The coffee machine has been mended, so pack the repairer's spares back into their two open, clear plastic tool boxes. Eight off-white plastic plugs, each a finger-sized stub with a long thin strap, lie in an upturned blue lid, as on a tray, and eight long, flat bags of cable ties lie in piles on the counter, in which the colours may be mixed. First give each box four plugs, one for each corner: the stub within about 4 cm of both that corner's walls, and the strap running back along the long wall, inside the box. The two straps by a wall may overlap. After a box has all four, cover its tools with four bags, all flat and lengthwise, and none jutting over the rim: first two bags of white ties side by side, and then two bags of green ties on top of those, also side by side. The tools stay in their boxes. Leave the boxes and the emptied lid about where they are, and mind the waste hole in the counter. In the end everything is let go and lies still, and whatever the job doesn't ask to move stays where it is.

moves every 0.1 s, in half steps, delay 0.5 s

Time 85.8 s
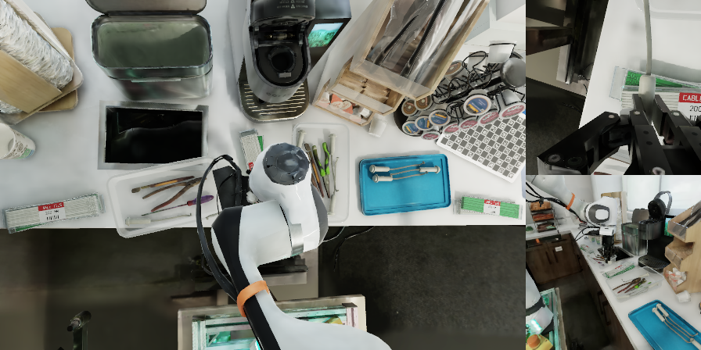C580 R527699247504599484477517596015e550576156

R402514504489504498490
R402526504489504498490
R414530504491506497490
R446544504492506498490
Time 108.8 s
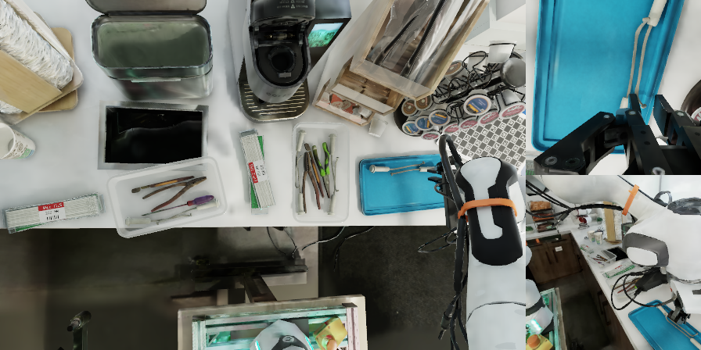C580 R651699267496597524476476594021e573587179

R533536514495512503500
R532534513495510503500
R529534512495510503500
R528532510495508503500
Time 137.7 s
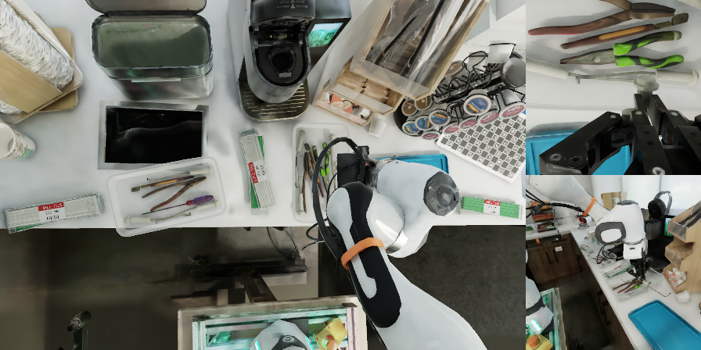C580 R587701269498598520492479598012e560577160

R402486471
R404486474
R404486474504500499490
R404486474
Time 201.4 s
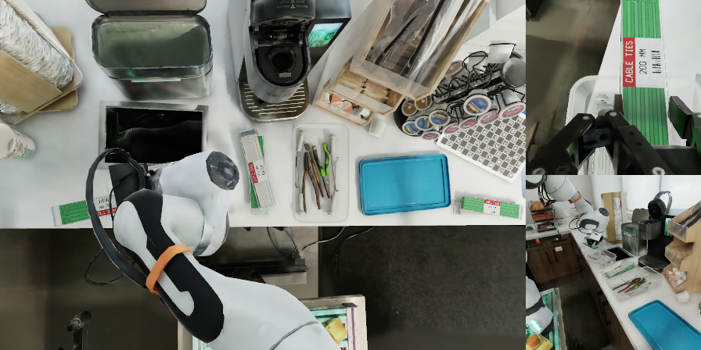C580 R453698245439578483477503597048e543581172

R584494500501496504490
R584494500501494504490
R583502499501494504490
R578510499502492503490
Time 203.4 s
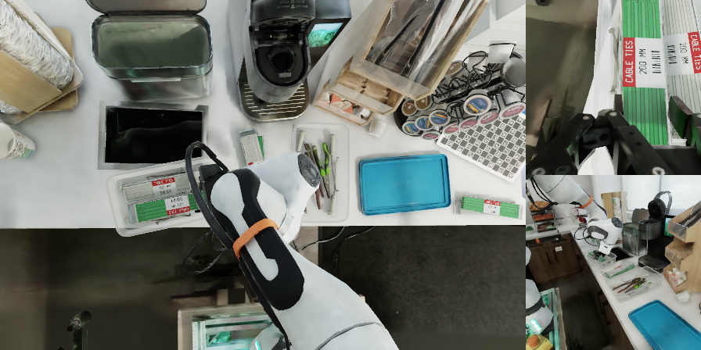C580 R489707245439577481478507597048e550580169

R484510508505496504490
R484510508505496504490
R484508508
R487506506
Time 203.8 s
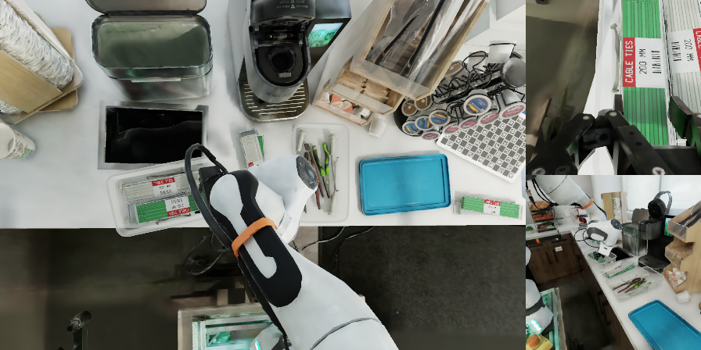C580 R489709245439577481478507597048e550580170

R491502508
R495498508
R499498506
hold
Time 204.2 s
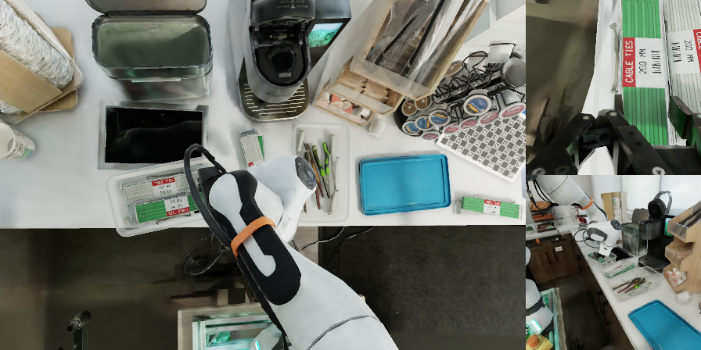C580 R488710245439577482477505597048e550580171

hold
hold
hold
R502498499499500498514
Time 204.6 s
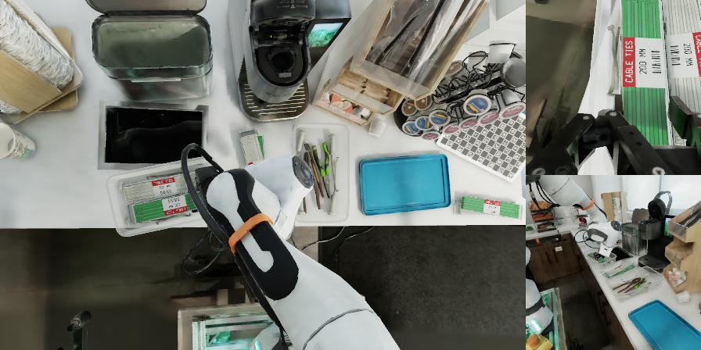C580 R487711245439577482476504597048e550581172

R502498499499500498505
R502498499499500498505
hold
hold
R502500496
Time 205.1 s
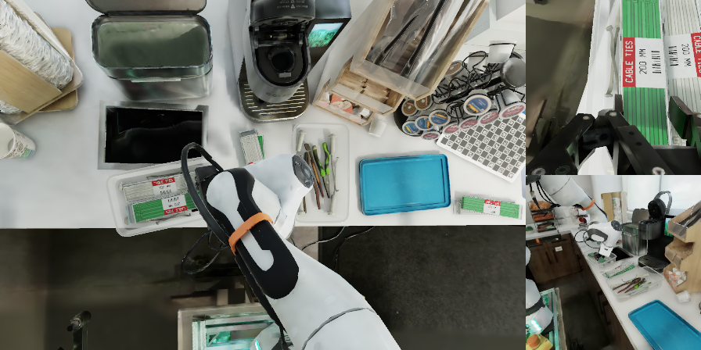C580 R486710246438577482476504597048e550581173

R502500496
R502500496
R502500496
R502500496
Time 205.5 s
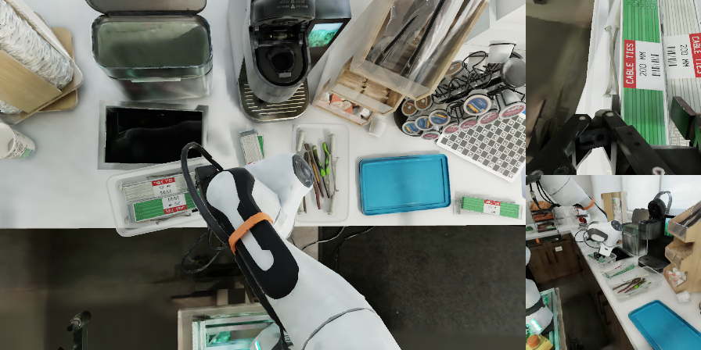C580 R486710246438577482477504597053e550581173

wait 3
R502462499500496500500
R504428499501492497500
R512418504503480491500
R523424509508470483500
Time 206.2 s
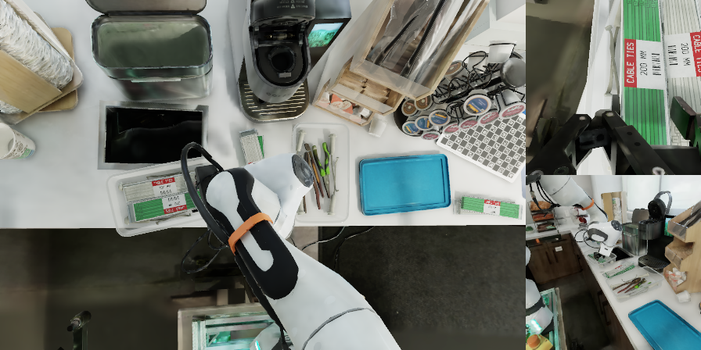C580 R487710246439577482477504597053e550581172

R534444511510462479509
R539460515510460479509
R539474520511458481506
R540482522511458483500
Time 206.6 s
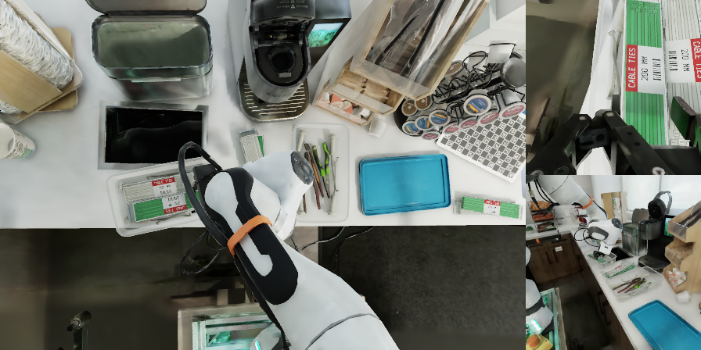C580 R486705246441578479472505596053e550580170

R540488524512456485500
R540492524513454484500
R538498525515452486500
R536502526516450487500
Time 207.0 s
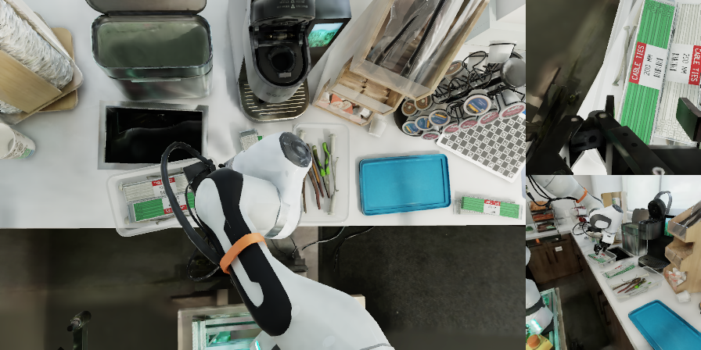C580 R491698247455585474456504590062e549578166

R536504526515450490500
R536504526515450490500
R537504528516450492500
R537504528519448492500
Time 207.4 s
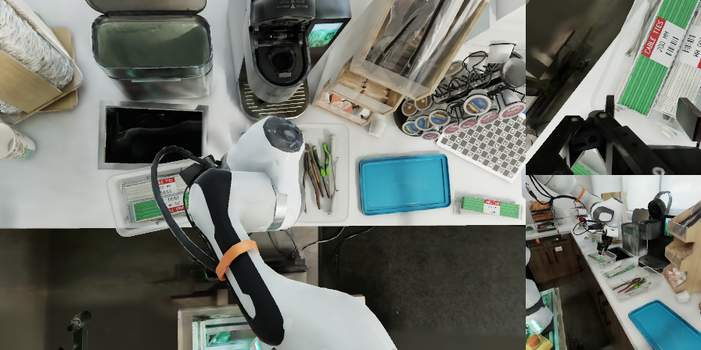C580 R498695249471592473439504579062e549578166

R536504529520448494500
R537504531523448495500
R539504527524450494500
R541504523526450495500
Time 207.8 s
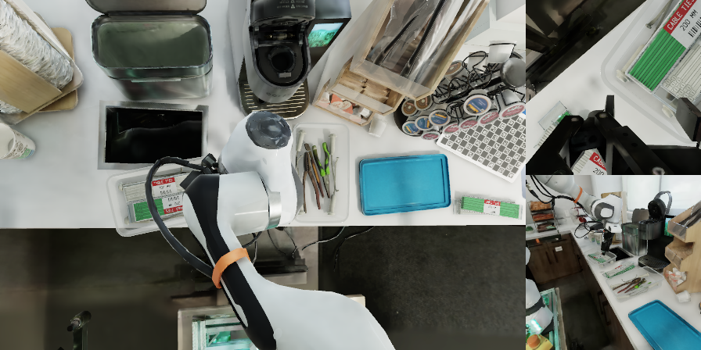C580 R505695253487596477422504562062e549578166

R544504519527450497500
R544502517527448497500
R546502515528448499500
R548504514528448499500
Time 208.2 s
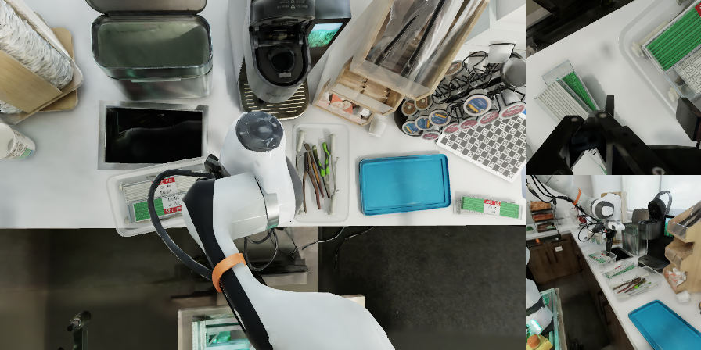C580 R510696257495598483411503545062e549578166

R548504514529448500500
R549506513529450500500
R548506512527452501500
R544506509524458501500
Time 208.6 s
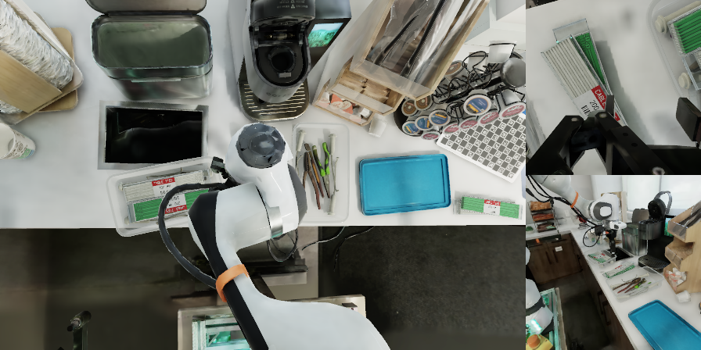C580 R516696261500600495403502524062e548577163

R538506506521464503500
R525504502514474503500
R521504503512476504500
R519502504512478504500
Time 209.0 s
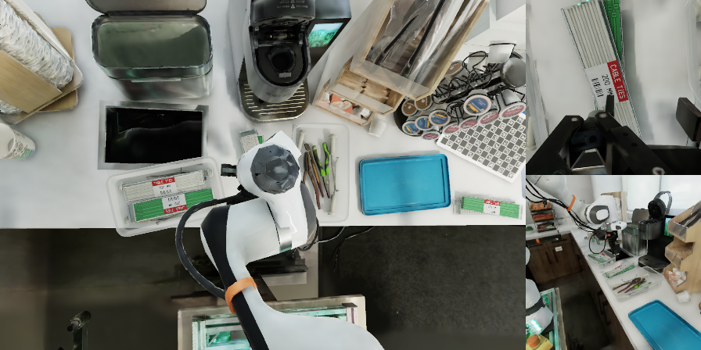C580 R522697265500600509400500501062e548576158

R520504506513476506500
R522506505513476506500
R520506506512478504500
R516504502509484503500
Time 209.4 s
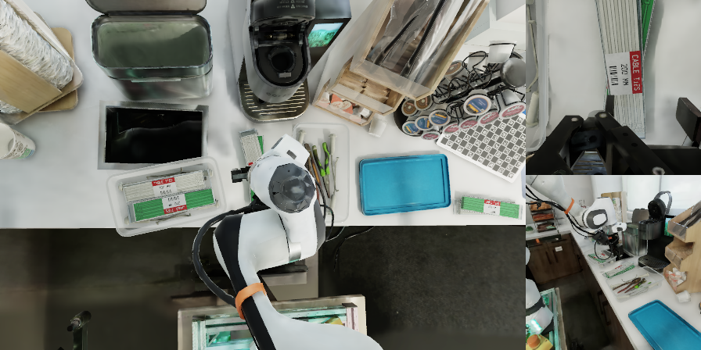C580 R527698266498598518401501485062e549576155

R509500499507490503500
R506500498506492501500
R503498498504494502500
R503498498504494502500
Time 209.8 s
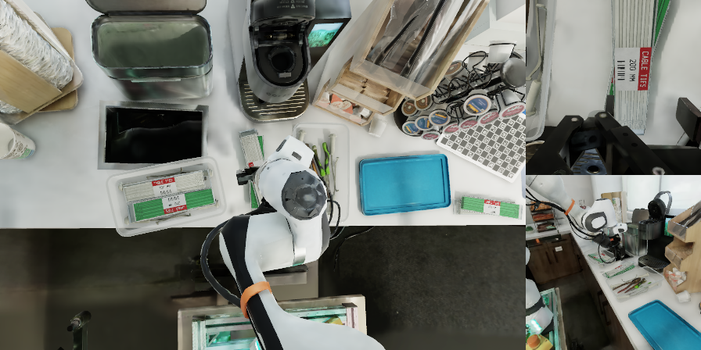C580 R529699268495597522403500477062e549575155

R503498498504494502500
R503498498504496502500
hold
hold
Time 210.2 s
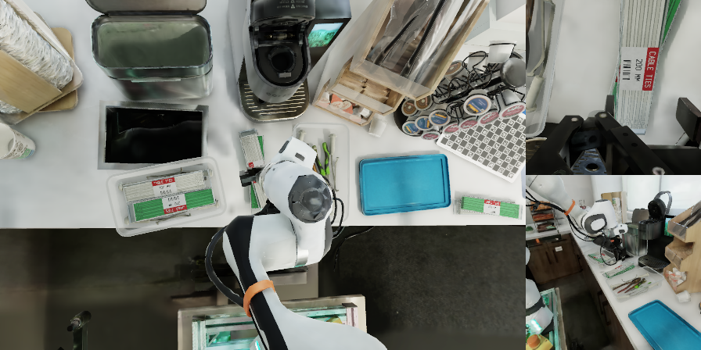C580 R530699268494597523404500473062e549575155

hold
hold
hold
hold
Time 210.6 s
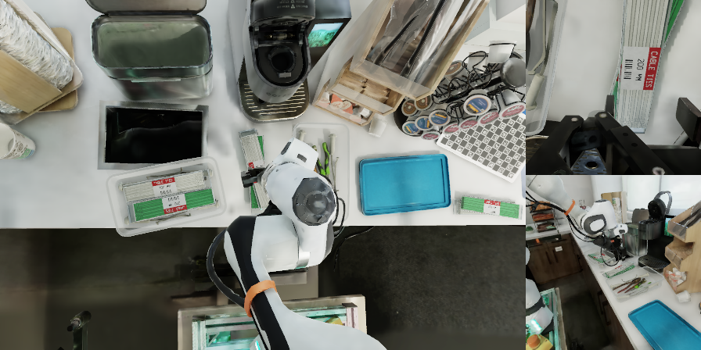C580 R530699268492597524404499472062e549575154

hold
R499526506
R498546508
R497550509
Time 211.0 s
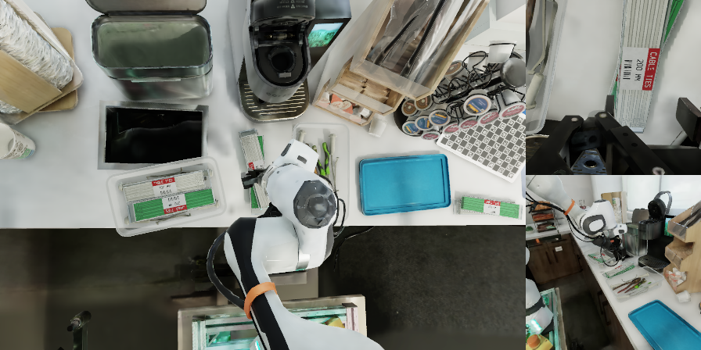C580 R530699268492596525404499471062e549575154

R495558510
R496556512
R496552512
R498546511
R498538511
R499534510
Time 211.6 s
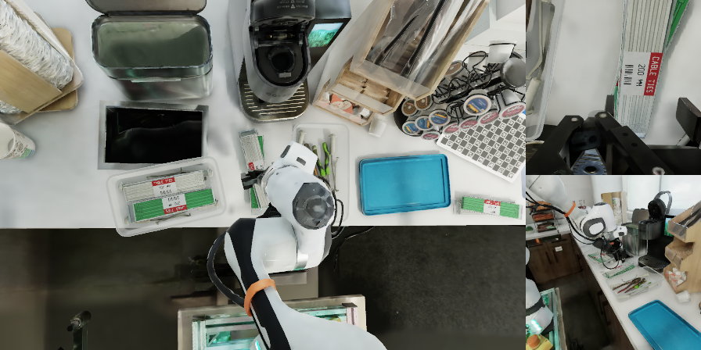C580 R530702267491596526404499471062e550576156

R498528508
R498528508
R498528508
R497526507
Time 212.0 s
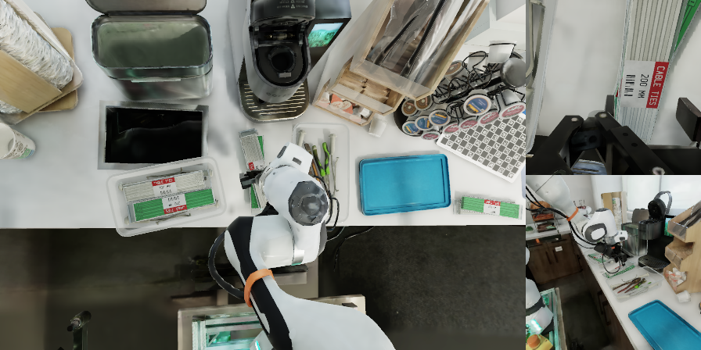C580 R530709268491596525405499470062e550577162

R497522507
R497516507
R497512507
R497510507
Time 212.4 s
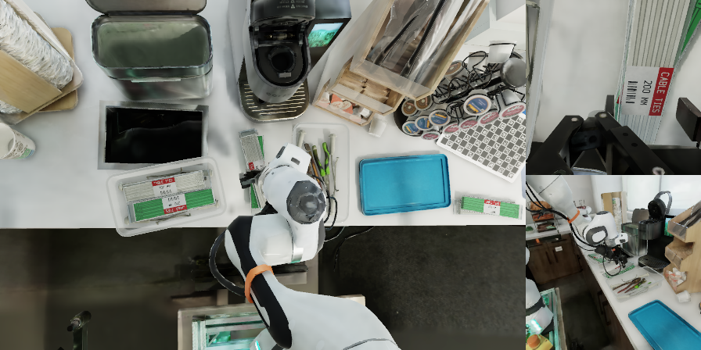C580 R530711268491596525405499470062e551578164

R497510507
R497508507
R497506507
R497502507
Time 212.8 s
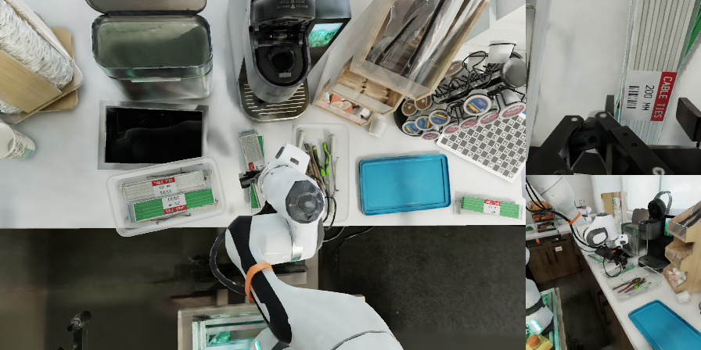C580 R530713268491596525405499470062e551578166

R498500508500502500460
R499498506500502500460
R499498503500500500460
R500500500499500498460
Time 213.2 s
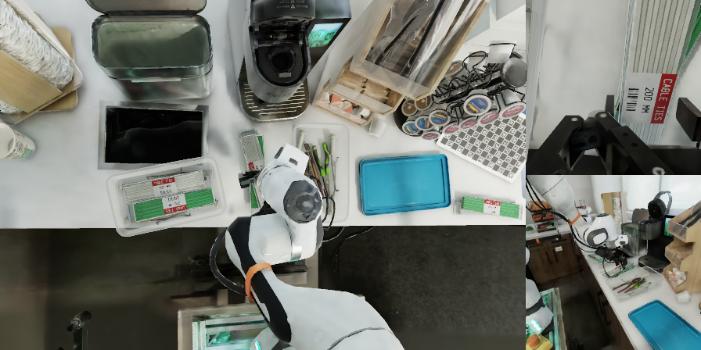C580 R530714268492597525404499471062e551579167

R499500498499500498460
R501500497500500500460
R501500497
hold
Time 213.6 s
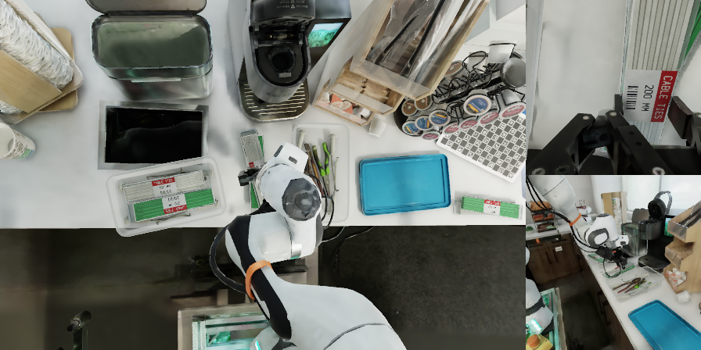C580 R530715269492596525404499472048e551579167

R501480497
R501462497
R511424498499504498490
R522390493499508498490
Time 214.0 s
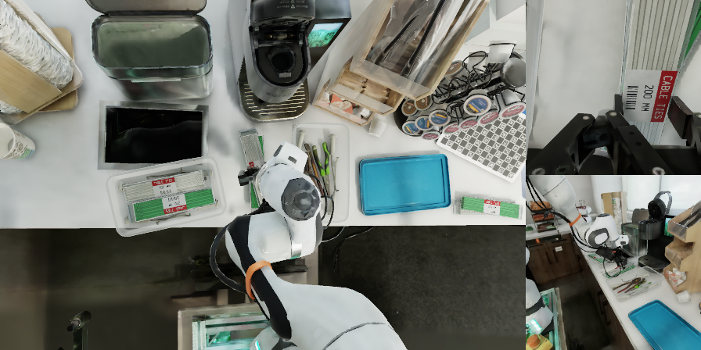C580 R530715269492596525404500472048e551579167

R548392490499512496490
R573408484501514494490
R563442480501512497490
R571470477499514498490
R576486474499514498490
R590494473498514497490
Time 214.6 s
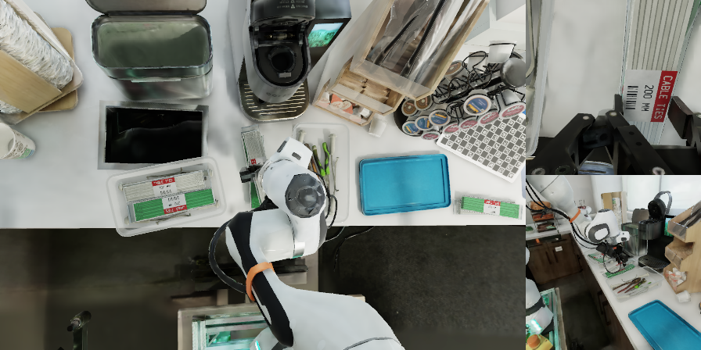C580 R531707271493597525403500475048e551578163

R598492474498516497490
R601490475499514496490
R601490475499514496490
R601490475500512493490
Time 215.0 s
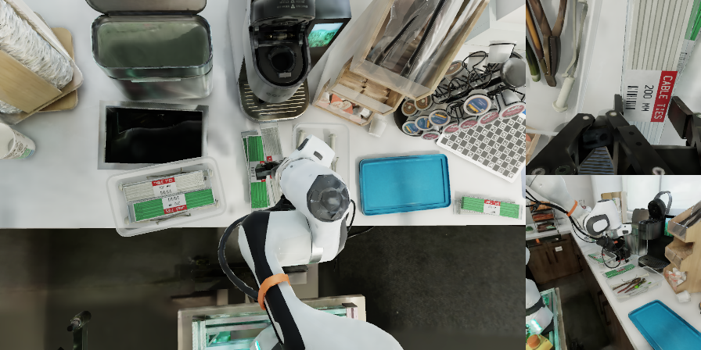C580 R540698271496596527402501482048e551576155

R599490476500512493490
R599492476500510493490
R597492477499508496490
R593506478
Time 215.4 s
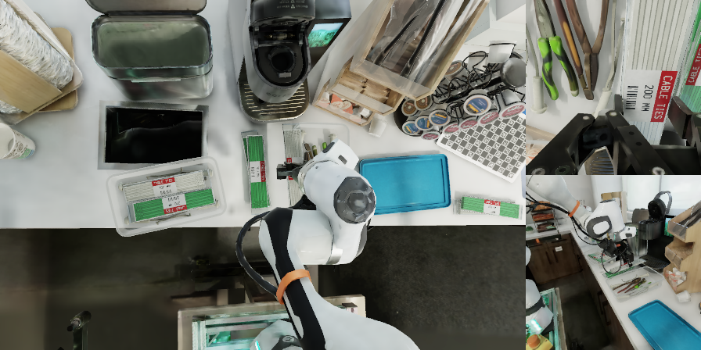C580 R554699270499596526400501491048e553575155

R587518479
R560518485
R531536492
R508544497
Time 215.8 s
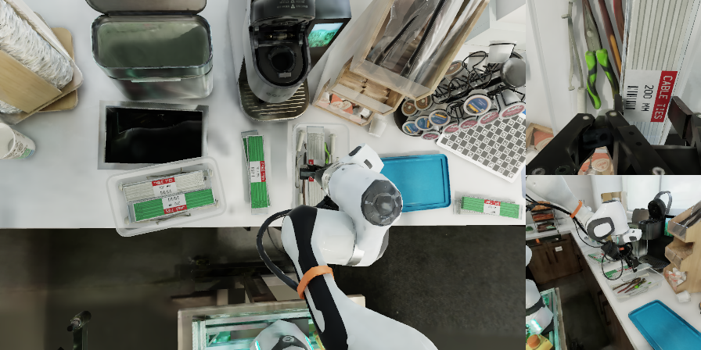C580 R568699269503597526400503499048e554575154

R499548498
R498536497
R499532498
R499524498
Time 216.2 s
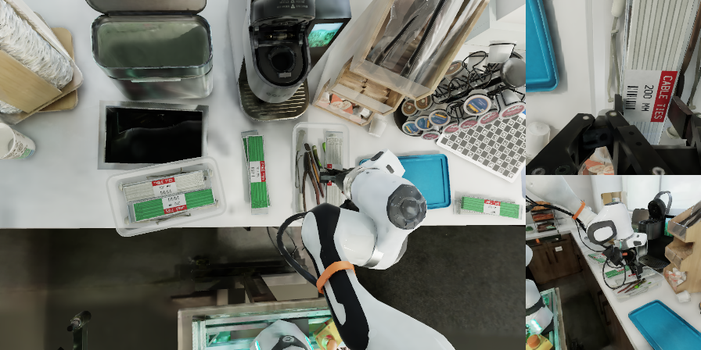C580 R580701267505597525400505502048e556576155

R499522498
R499522498
R499514498
R499514498
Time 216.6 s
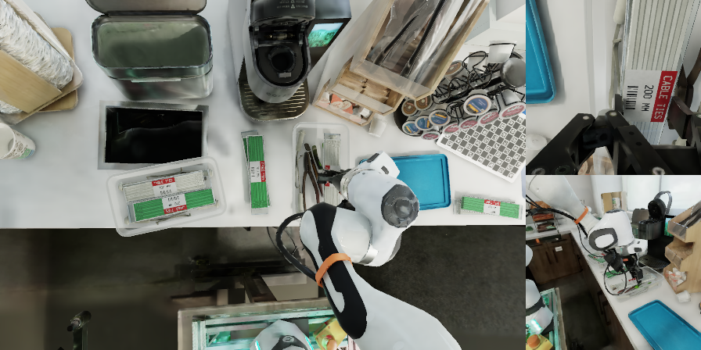C580 R581707267504597525400504502048e558577160

R501514497
R501516497
R501514497
R501508497
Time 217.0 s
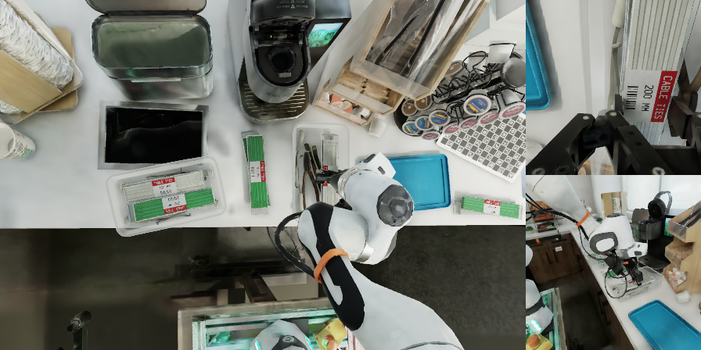C580 R581711267504597525400504502048e559577163

R502502496
R502498496503496498490
R502498496503496498490
R502498496503496498490
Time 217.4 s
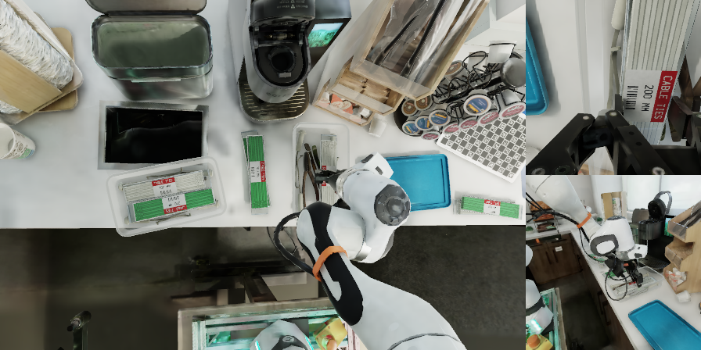C580 R581713267504597525400504502048e559578164

R501498494
R501498494
R502496496
R501496497
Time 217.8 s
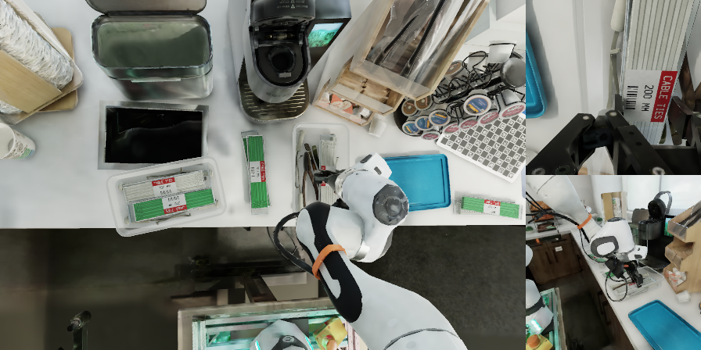C580 R581714267504597525400504502048e560578165

R501494497
R499494498
R499496498
R499496498
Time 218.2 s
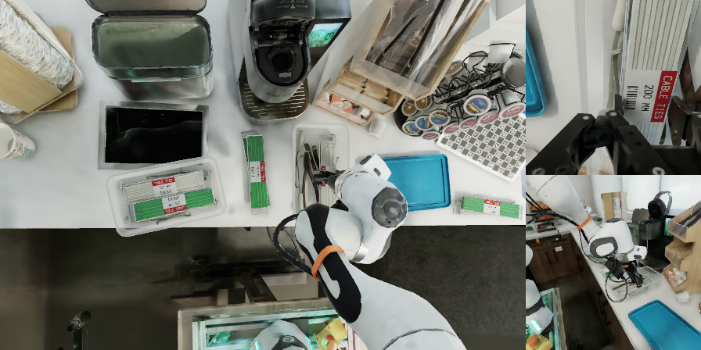C580 R581714267504596526400504500048e560578165

hold
hold
hold
hold
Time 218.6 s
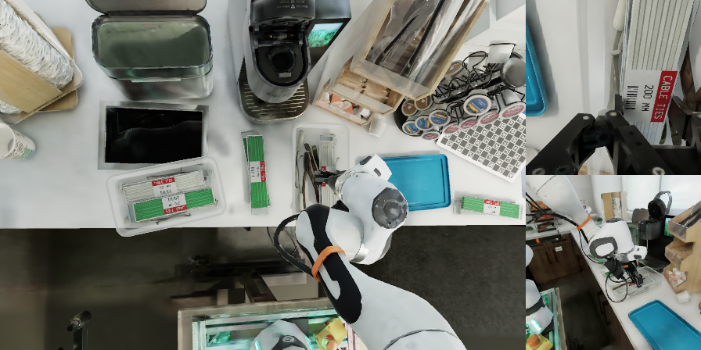C580 R581714267504596526400505500048e560578165

R500500500500500500514
R500500500500500500505
R500500500500500500505
hold
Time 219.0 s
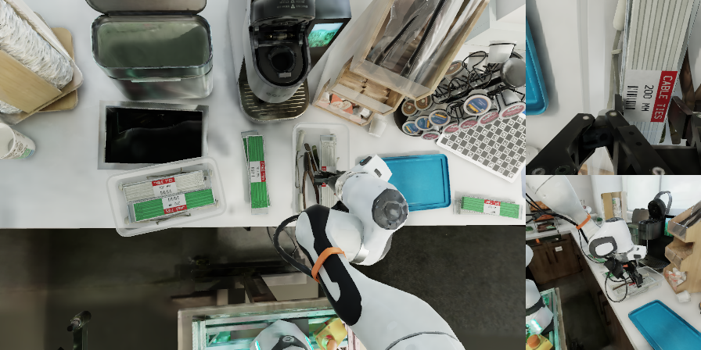C580 R581714267505596526400505500048e559578164

hold
R499504498
R499504498
hold
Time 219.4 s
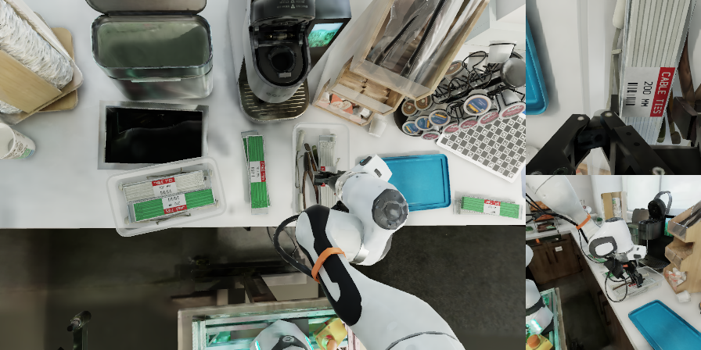C580 R581713267505596527400505500052e559578164

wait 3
R507458500498504501500
R513416498497508499500
R539406494496518501509
R563408490496528501509
R556440487496526501507
R567468485494528502500
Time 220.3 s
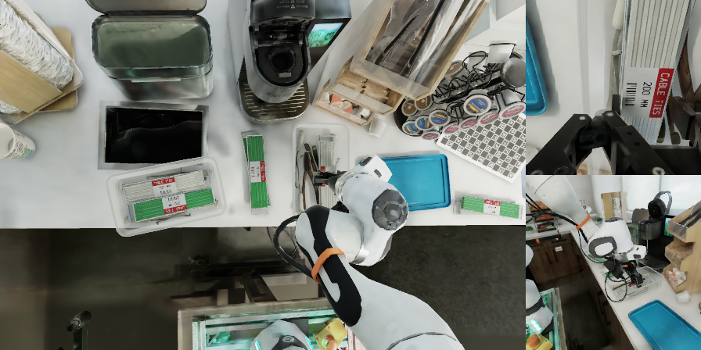C580 R581713266505596526400505500053e559578163

R572486486493530504500
R583494489493532504500
R592496490493534504500
R594500494493534504500
